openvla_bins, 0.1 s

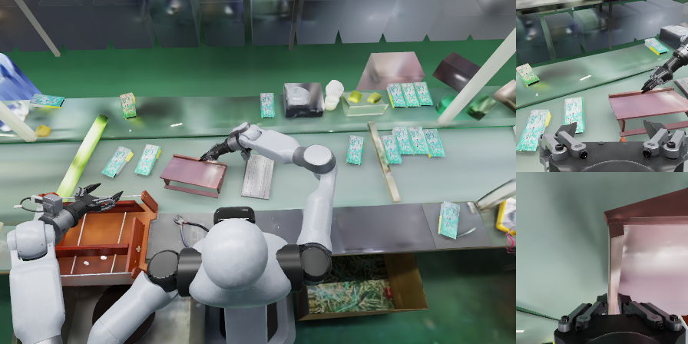R -270 -60 1369, -82 32 48, -18 64 -74, 14. L -513 56 1012, 27 -41 88, 94 29 -15, 90. Camera 1247, 1 -48 -88

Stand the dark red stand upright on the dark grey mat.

131 129 127 128 129 129 0 128 128 128 128 128 128 255
